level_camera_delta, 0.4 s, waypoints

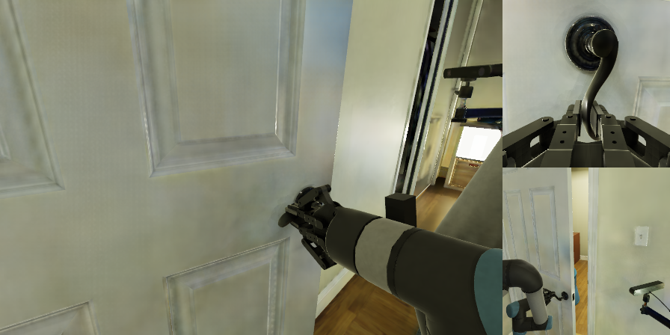R 79 214 381, -45 21 87, 15 98 -16, 11. Camera 357, 0 32 95, 100 -1 0

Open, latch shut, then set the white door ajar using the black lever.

R428502622500476500490
